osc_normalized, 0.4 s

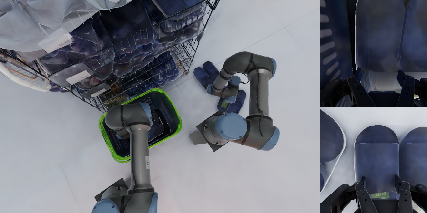R 133 -755 51, -16 -8 -98, -86 -47 18, 58. L 339 8 82, 2 13 -99, -99 11 0, 72. Camera 96 -12 1729, 17 -11 -98, -56 -83 0

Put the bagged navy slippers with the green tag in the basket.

[-0.018, 0.101, 0.343, -0.003, 0.007, -0.134, 0.59, 0.000, 0.005, 0.358, 0.000, 0.000, 0.000, -0.65]
